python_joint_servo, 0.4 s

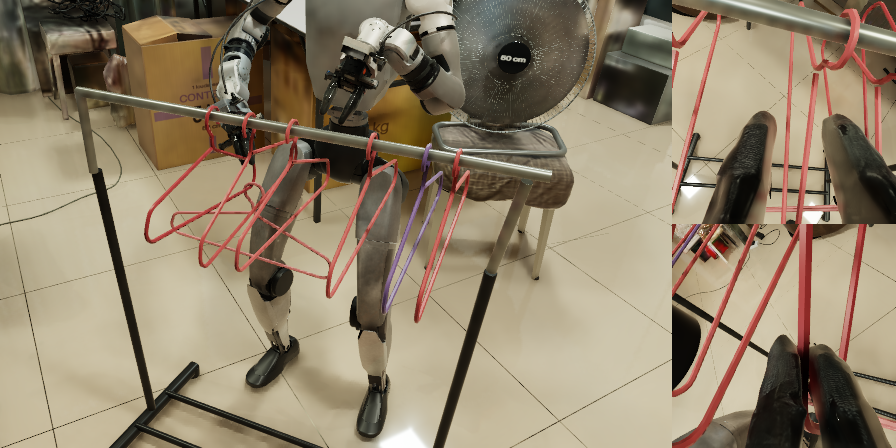R joints 2 -38 28 1 60 14 16, 272 -104 773, 65 61 -44, 39 -78 -49, 6. L joints -20 29 -24 -46 -95 38 92, 286 82 918, 83 -5 -56, 10 -97 23, 27. Camera 1146 467 1317, -77 -33 -55, -42 91 5
right.servo_j([0.037, -0.668, 0.491, 0.025, 1.052, 0.245, 0.279])
right.gripper.move(0.006)
left.servo_j([-0.349, 0.513, -0.411, -0.810, -1.664, 0.670, 1.605])
left.gripper.move(0.027)

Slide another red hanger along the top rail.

right.servo_j([0.074, -0.807, 0.403, -0.298, 1.360, 0.534, -0.027])
right.gripper.move(0.000)
left.servo_j([-0.418, 0.389, -0.462, -0.650, -1.744, 0.638, 1.487])
